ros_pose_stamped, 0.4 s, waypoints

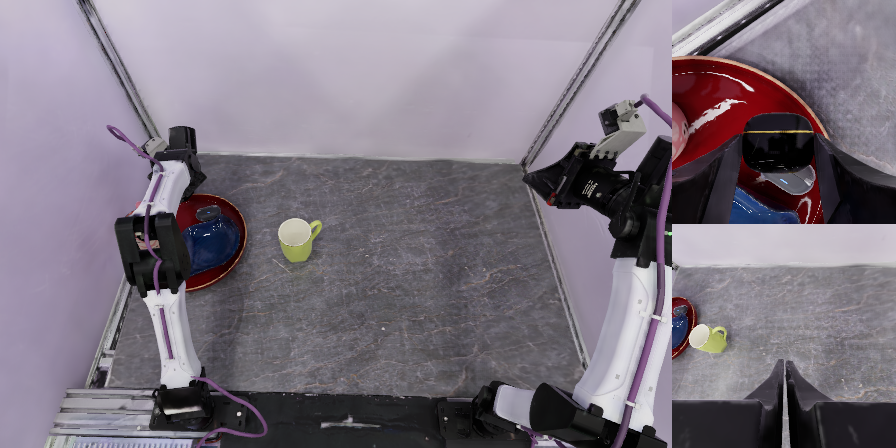R 331 -309 431, 87 36 -35, 25 -91 -33, 0. L 536 443 89, 37 53 -77, 84 -54 4, 54. Camera -101 24 939, 54 0 -84, 2 -100 1
right_pose: {position: {x: 0.3315, y: -0.3091, z: 0.4305}, orientation: {x: -0.822, y: -0.015, z: -0.531, w: 0.208}}
right_gripper: {position: 0.0000}
left_pose: {position: {x: 0.5355, y: 0.4433, z: 0.0888}, orientation: {x: -0.821, y: -0.458, z: -0.308, w: 0.148}}
left_gripper: {position: 0.0542}

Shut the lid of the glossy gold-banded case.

right_pose: {position: {x: 0.3316, y: -0.3091, z: 0.4306}, orientation: {x: -0.821, y: -0.015, z: -0.531, w: 0.208}}
left_pose: {position: {x: 0.5259, y: 0.4555, z: 0.0715}, orientation: {x: -0.815, y: -0.467, z: -0.293, w: 0.180}}
left_gripper: {position: 0.0309}
